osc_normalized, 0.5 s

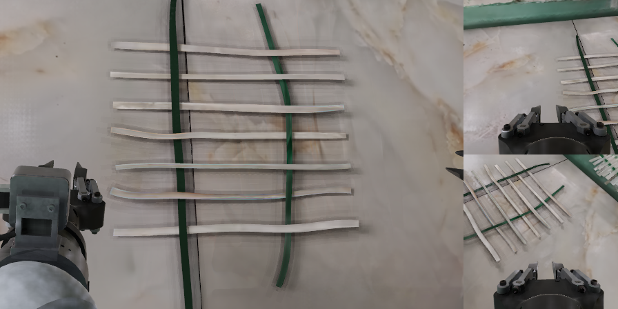R 330 -264 138, 44 33 -83, 75 -65 14, 24. L 356 203 139, 60 -10 -79, -15 -99 1, 25. Camera 168 191 872, 25 -22 -94, -12 -97 20

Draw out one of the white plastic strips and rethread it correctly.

[0.040, 0.126, -0.136, -0.146, 0.134, 0.254, 0.48, 0.110, -0.228, -0.136, 0.021, 0.127, 0.055, 0.46]
